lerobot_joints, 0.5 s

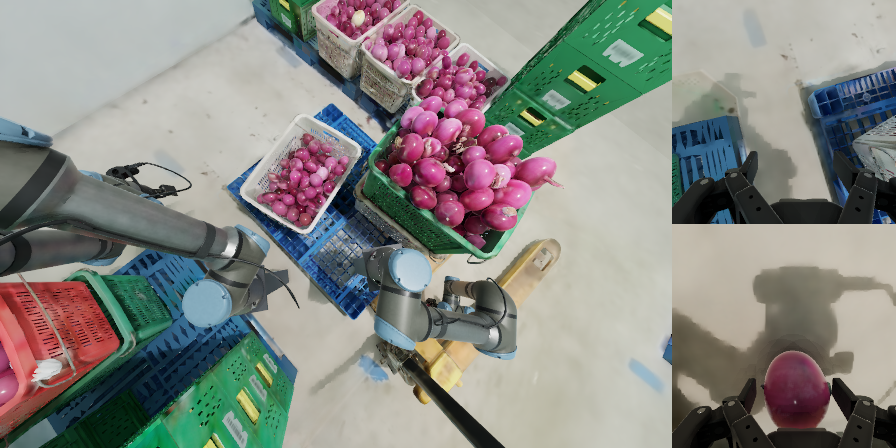R joints -202 -197 -59 -27 80 -41, -370 -705 29, -9 24 -97, -94 -34 0, 88. L joints -34 -118 -130 -10 83 34, 417 587 580, 24 9 -97, 35 -94 0, 88. Camera 56 -33 1381, 19 -9 -98, -15 -99 7
{"right_j1.pos": -202.1, "right_j2.pos": -196.7, "right_j3.pos": -59.4, "right_j4.pos": -26.7, "right_j5.pos": 79.6, "right_j6.pos": -40.6, "right_grip.pos": 100, "left_j1.pos": -34.3, "left_j2.pos": -118.3, "left_j3.pos": -130.3, "left_j4.pos": -9.7, "left_j5.pos": 83.0, "left_j6.pos": 34.5, "left_grip.pos": 100}

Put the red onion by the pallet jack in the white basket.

{"right_j1.pos": -202.0, "right_j2.pos": -196.5, "right_j3.pos": -59.5, "right_j4.pos": -26.8, "right_j5.pos": 79.5, "right_j6.pos": -41.1, "right_grip.pos": 54, "left_j1.pos": -34.3, "left_j2.pos": -118.3, "left_j3.pos": -130.3, "left_j4.pos": -9.7, "left_j5.pos": 83.0, "left_j6.pos": 34.5, "left_grip.pos": 100}
